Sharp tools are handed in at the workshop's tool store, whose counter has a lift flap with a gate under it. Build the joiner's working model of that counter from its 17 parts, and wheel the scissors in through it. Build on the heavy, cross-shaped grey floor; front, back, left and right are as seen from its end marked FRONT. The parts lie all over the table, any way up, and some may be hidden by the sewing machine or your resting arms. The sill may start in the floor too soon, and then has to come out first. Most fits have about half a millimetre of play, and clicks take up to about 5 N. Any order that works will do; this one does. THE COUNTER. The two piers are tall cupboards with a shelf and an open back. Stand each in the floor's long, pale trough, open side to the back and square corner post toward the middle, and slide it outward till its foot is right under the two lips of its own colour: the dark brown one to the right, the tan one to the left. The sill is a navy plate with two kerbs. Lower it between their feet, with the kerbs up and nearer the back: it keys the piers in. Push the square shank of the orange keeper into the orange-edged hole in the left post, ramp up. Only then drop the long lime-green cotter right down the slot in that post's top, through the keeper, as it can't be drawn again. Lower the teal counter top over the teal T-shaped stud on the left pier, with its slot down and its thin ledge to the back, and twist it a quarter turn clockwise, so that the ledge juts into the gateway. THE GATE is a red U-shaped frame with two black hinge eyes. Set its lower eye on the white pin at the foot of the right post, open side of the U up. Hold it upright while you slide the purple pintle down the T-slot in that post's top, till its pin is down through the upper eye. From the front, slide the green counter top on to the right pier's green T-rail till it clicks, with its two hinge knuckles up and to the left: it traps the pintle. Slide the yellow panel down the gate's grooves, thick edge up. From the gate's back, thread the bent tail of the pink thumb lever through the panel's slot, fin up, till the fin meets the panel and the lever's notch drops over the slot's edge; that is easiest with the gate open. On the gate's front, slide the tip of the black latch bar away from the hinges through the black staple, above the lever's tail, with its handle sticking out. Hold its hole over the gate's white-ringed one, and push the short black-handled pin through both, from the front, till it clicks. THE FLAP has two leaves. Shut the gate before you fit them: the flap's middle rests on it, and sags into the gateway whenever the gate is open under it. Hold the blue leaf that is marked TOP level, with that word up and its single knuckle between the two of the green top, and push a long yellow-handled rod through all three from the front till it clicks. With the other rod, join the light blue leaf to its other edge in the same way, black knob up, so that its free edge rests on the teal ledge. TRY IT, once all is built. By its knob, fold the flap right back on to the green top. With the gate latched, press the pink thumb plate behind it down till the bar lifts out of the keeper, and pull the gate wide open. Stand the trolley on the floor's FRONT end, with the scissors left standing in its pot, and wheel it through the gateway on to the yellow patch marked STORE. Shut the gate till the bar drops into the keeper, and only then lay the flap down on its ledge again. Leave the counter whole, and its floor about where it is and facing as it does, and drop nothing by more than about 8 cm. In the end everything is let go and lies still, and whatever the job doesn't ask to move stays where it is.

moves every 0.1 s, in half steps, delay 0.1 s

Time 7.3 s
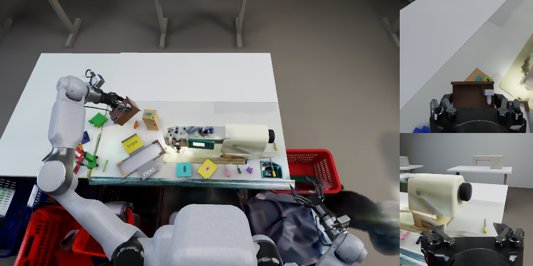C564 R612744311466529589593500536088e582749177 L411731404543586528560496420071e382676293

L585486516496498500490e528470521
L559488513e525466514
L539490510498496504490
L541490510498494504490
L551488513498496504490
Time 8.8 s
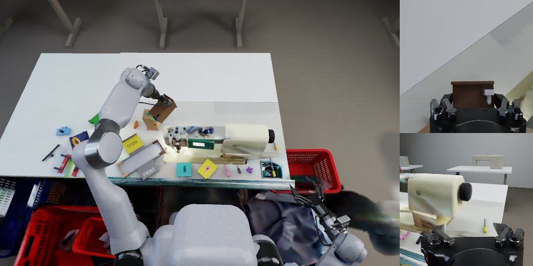C564 R612744311466529589593500536088e582749177 L456739413528593526578494437071e425645306

L500592496497480516490
L495608493497484512490
L500622478495492506490
L505622470
L506602460
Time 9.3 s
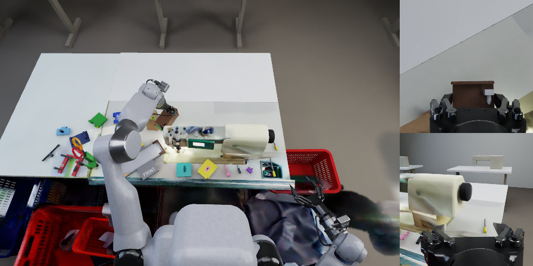C564 R612744311466529589593500536088e582749177 L456764412515595527586501449071e435648311

L504580454e472516503
L504548472e476512502
L509530491
L508510503
L506500505
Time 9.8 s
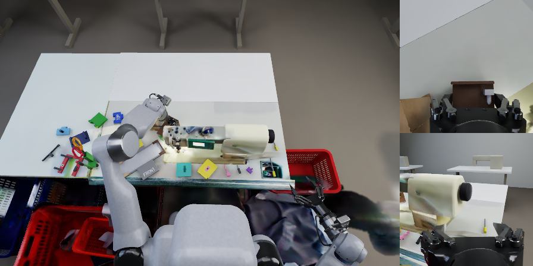C564 R612744311466529589593500536088e582749177 L456780404515596525586500449071e432653313

L505494507
L505494507
L506494505
L506494505
L504496504
L502496504
hold
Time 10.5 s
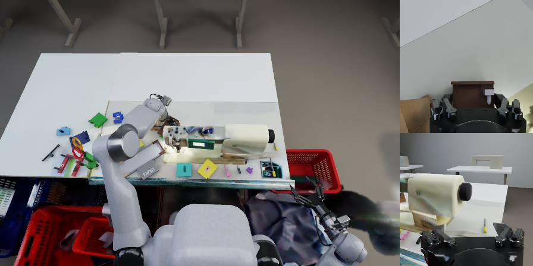C564 R612744311466529589593500536088e582749177 L457780405515595526586500449071e432653313

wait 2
L500504500
L500506500
L500510498
L500514498
L500514498
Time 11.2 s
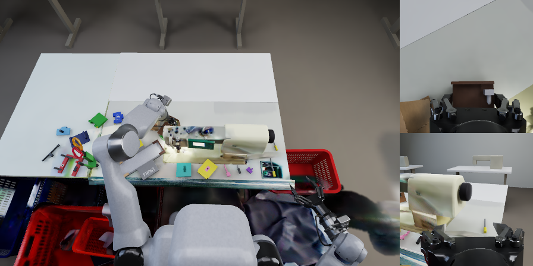C564 R612744311466529589593500536088e582749177 L457781405515595526586500448071e432653313

L500514498
L498512496
L500500500
hold
hold
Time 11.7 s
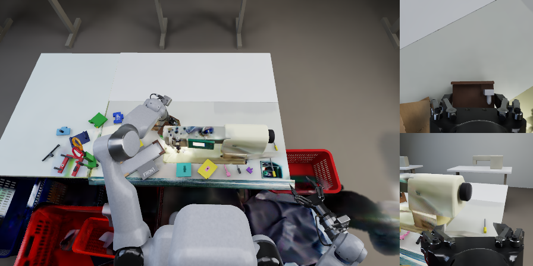C564 R612744311466529589593500536088e582749177 L457781406516595526586500448071e432654314

L500504498
L500504498500500500514
L500502498500500500509
L498502498500500500507
hold
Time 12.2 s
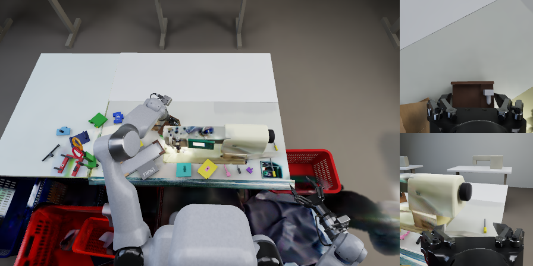C564 R612744311466529589593500536088e582749177 L457781406516595526586500448079e432654314

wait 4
L496482496
L495466490
L491444489
L489434487
L501414510502500500508
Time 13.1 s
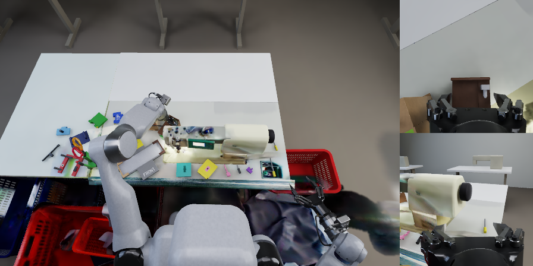C564 R612744311466529589593500536088e582749177 L456775403516595526586500448079e431649311

L517396536502500500508
L513372531515500493506
L503358510525500486500
L484360478528500484500
L483366466528500484500
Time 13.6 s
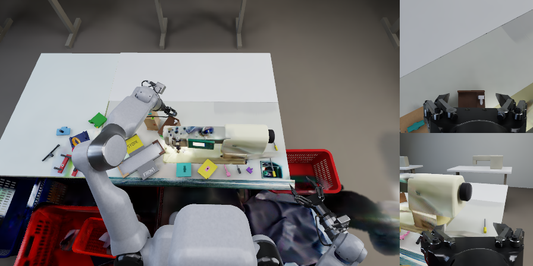C564 R612744311466529589593500536088e582749177 L457748406521591536586500448087e426637299

L467384441526500484500
L457400424526500484500
L442442402526500484500
L440472390526500482500
L444528391524500482500
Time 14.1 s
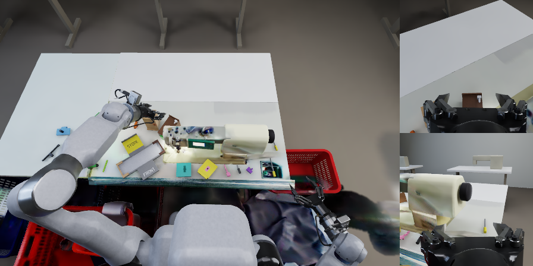C564 R612744311466529589593500536088e582749177 L447724391533575557586501448087e404627270

L452562403526500482500
L474606431522500482500
L491624465522500482500e407608510
L499640484520500484500e416626541
L503644490518500482500
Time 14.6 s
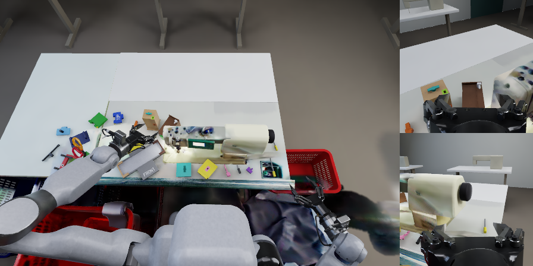C564 R612744311466529589593500536088e582749177 L438742377543553573585503448087e380643257

L508634501509500489500
L505632512
L516596526
L519572532e510552565
L514534523e503534532
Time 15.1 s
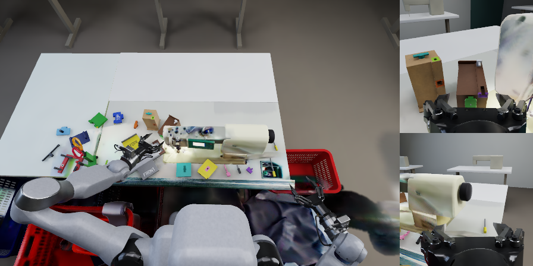C564 R612744311466529589593500536088e582749177 L441771380546545576585500448087e374665274

L503514506
L498504500
hold
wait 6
L509508515
L518516528500498500500
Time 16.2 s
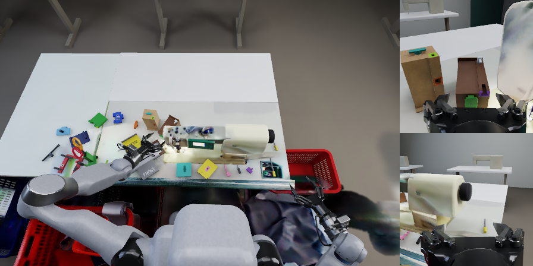C564 R612744311466529589593500536088e582749177 L442774382546545576585500448087e375669278

L523520536
L525522536
L521520536e513526533
L523516534e510528527
L524510526
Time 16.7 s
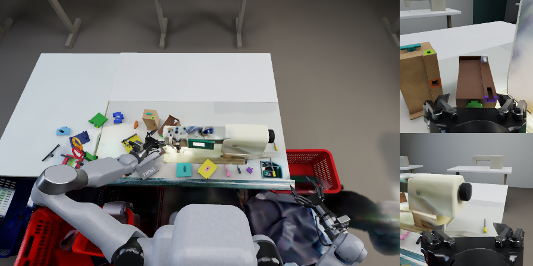C564 R612744311466529589593500536088e582749177 L446780390545546577586501449087e379672287

L520504522
L519500510
L518494504
L518492500
L518492500
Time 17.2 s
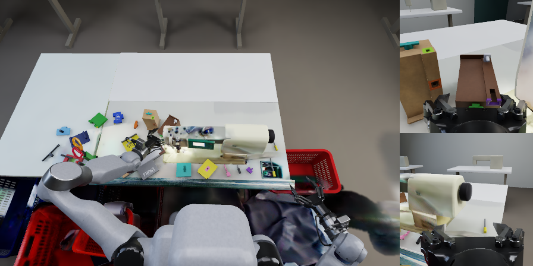C564 R612744311466529589593500536088e582749177 L446782394544546577587501450087e380675290

L518492500
L518492500
L518492500
L518492500
L518492498500502498460
L520492498500502498460
L514494499502502498460
L510494501502502498460
L510494499500502498460
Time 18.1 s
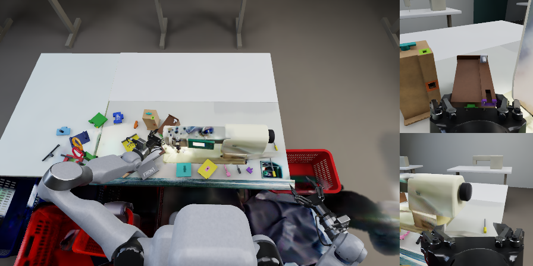C564 R612744311466529589593500536088e582749177 L448782394544546577587501450072e381675290

L510494499500502500460
L510494499
L510494499
L510494499
L510494499
L510476499
L510458499
L498420480
L485392463
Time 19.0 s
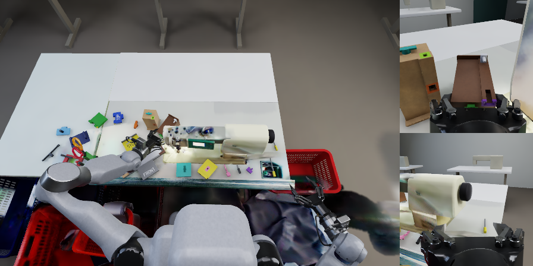C564 R612744311466529589593500536088e582749177 L447778392544547576586501450072e379672287

L489374471507504509490
L493370485508506521490e468460405
L498366500512514545490e493440425
L498366504514520566490
L501364506513526573490
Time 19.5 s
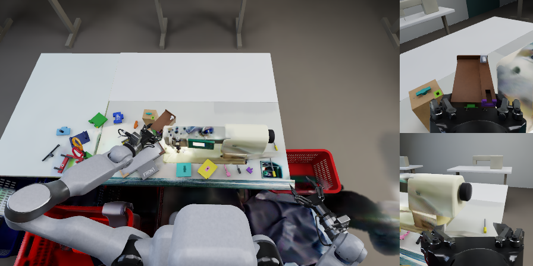C564 R612744311466529589593500536088e582749177 L445752386538555574579523443072e374659267

L499366506511528573490
L494370501508530573490e567396464
L490372497504532573490e576402461
L476380482502534568490
L463394465500534568490
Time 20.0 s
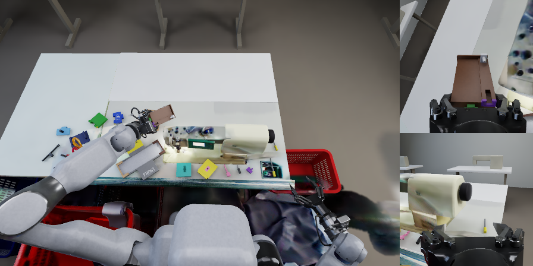C564 R612744311466529589593500536088e582749177 L444724383517572567528562427072e391632259

L441442441494536566490
L434476428492540566490
L438532428484540563490
L453564440480540562490
L464592455477542560490e548482542
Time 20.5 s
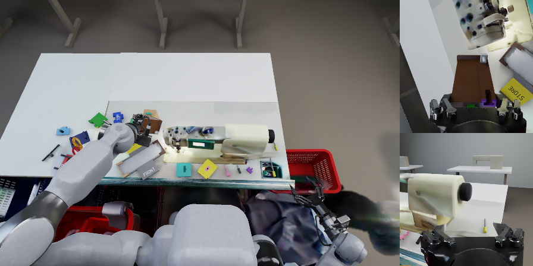C564 R612744311466529589593500536088e582749177 L431719368494581559463552424072e407618248

L475608464471544558490e550490575
L485616471465546555490
L490614477463548553490
L491622485477528532490
L493628491491510511490e489550605
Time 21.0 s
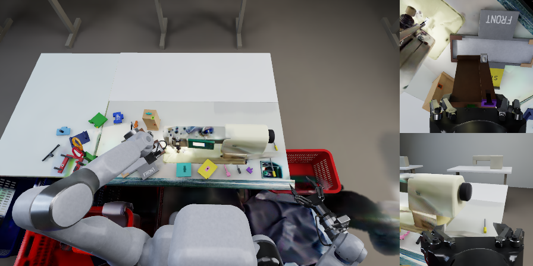C564 R612744311466529589593500536088e582749177 L425746361472585544420504441072e421616266

L495602488e467550575
L501570488
L504538500
L502530500
L500514502
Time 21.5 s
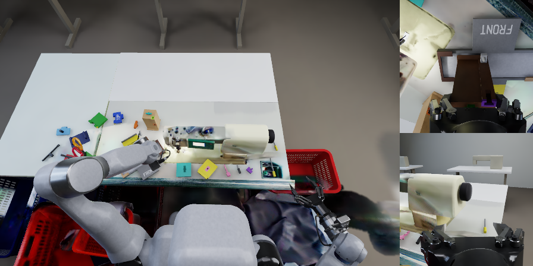C564 R612744311466529589593500536088e582749177 L425765359471586542418500443072e420624282

L500504504
L500498504
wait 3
L500494504502500498490
L502492504504500496490
L500492502
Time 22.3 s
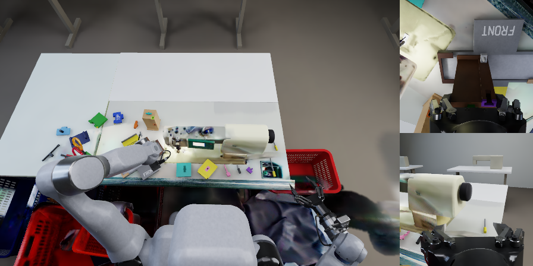C564 R612744311466529589593500536088e582749177 L425766360472586542418501443072e420625283

L498492500
L498494502
L498494502
L498496502
L498496502
L498496502
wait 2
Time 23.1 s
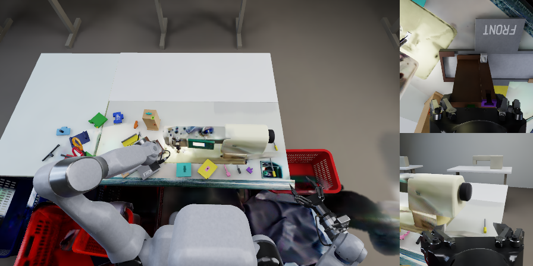C564 R612744311466529589593500536088e582749177 L425765360472586543418502443072e419625282

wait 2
L498502502496500498490
L496504504491500493490
L493502507494498495490
L493502507
L498508502
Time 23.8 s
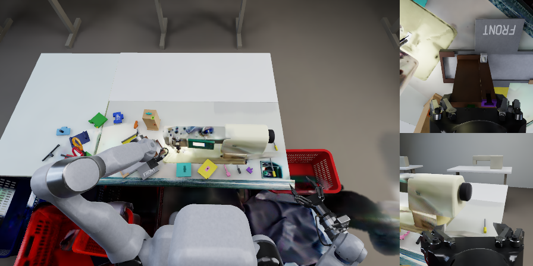C564 R612744311466529589593500536088e582749177 L424766360475588540418503443072e417626282

L500510500
L500510498500500502490
L502508496502500502490
L502510496504500502490
L503510494
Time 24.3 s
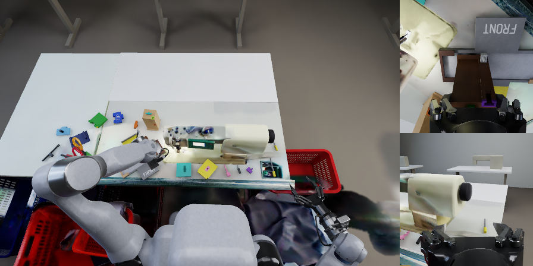C564 R612744311466529589593500536088e582749177 L424766361474587542418503442072e418626283

L505510494502502504490
L505510494
L505510494
L502510496
L504508496
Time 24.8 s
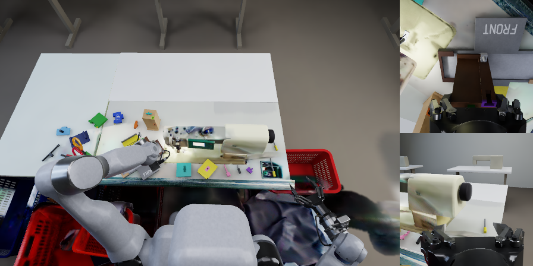C564 R612744311466529589593500536088e582749177 L424767360472586544418502443072e419626284

L502506496
L502506496
L502506496
L502506496
L502506496
L502504498
L502502498500500500514
L500502500500500500509
L500502500500500500507
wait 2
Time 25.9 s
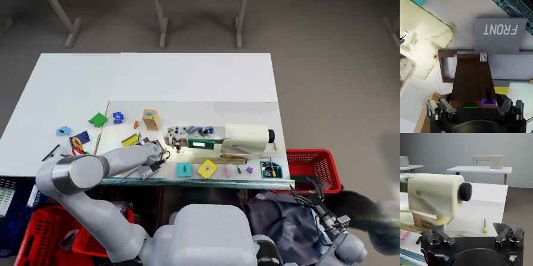C564 R612744311466529589593500536088e582749177 L425767360472585544418502443080e419626283

hold
L505484490
L510466483
L516446475
L520436474
L518444478
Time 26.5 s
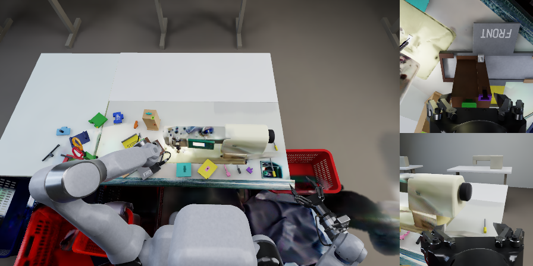C564 R612744311466529589593500536088e582749177 L426761356472586543418502443080e419623278

L513454485e486484455
L507474493e486494475
L506488499
L502494500
L500494500
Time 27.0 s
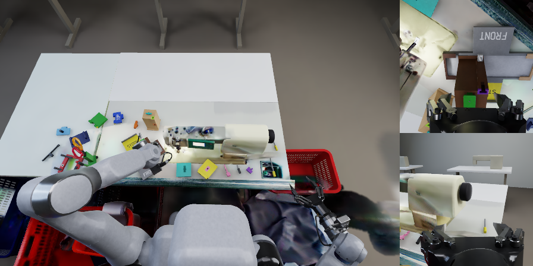C564 R612744311466529589593500536088e582749177 L429755353472586543418502443080e418619271

L500494502
L500494502
hold
hold
L494500499501498494500e499496490
L482500494501496484500e499488470
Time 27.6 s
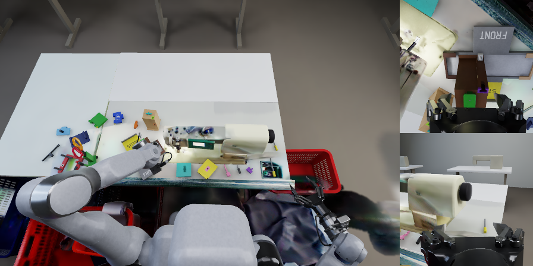C564 R612744311466529589593500536088e582749177 L429754353473586544418503443080e418619269

L467496491503490470500e501480448
L461486488506484460500e502478434
L460474494509482463500e502480438
L470474497508486475500e502488454
L482488498505494490500e502494480
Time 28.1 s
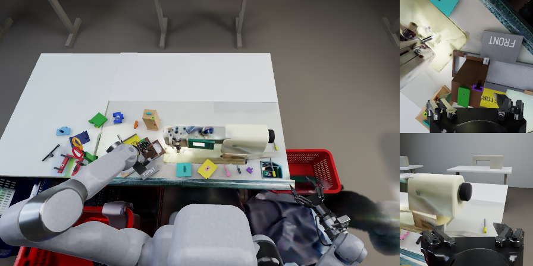C564 R612744311466529589593500536088e582749177 L424751352494589546427528437080e417615259

L492496499
L496500498
hold
hold
L490506499497492492500e486506499
L474516496493478469500e446522495
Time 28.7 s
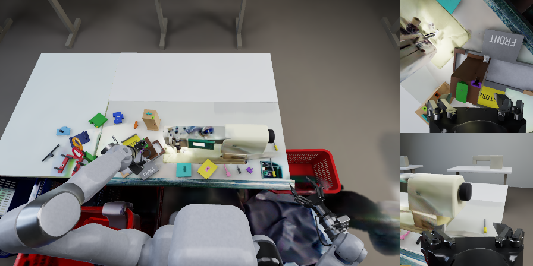C564 R612744311466529589593500536088e582749177 L423750351496588547430531436080e415616256

L452530494489462443500e403544489
L438538492487452427500e379566485
L434540494489452425500e379578481
L440538495494458435500e399576483
L456528494496472459500e437554486
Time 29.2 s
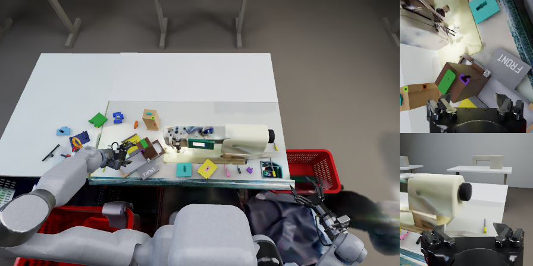C564 R612744311466529589593500536088e582749177 L414758349531585542478550416080e394627253

L478512498499488484500e474524494
L492500503
L498498502
hold
hold
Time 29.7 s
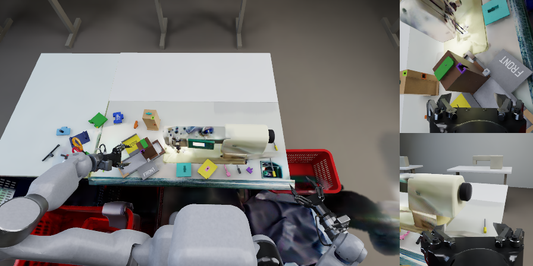C564 R612744311466529589593500536088e582749177 L410761348538581544492551414080e387634252

L503526508500500500460
L509552513500500500460
L515576511498500500460
L517584514498500500460
L519582516498500500461
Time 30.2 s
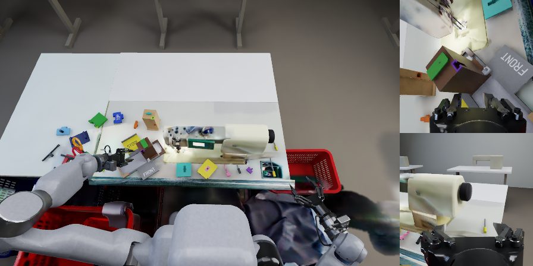C564 R612744311466529589593500536088e582749177 L412770351538581545492552415032e383640257

L521576516496500500474
L519558516498500500492
L517544516
L509526507
L502512500
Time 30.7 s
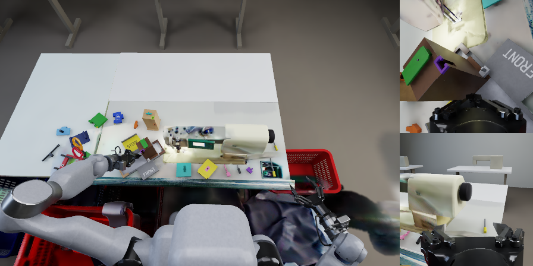C564 R612744311466529589593500536088e582749177 L416784356538581545492551415000e379649267

L498506498
L500506498
L500506496
L500506496
L500504498
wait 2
